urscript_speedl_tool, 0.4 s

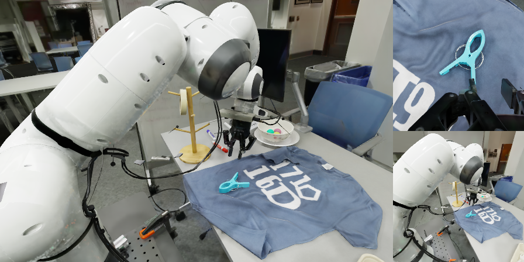R 118 506 702, -24 91 -35, -80 1 60, 39. Camera 619, -4 48 88, 100 7 0

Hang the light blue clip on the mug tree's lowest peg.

speedl(in_tool([-0.007, -0.011, 0.027, 0.01, 0.02, -0.04]), a=5)
rq_move(140)
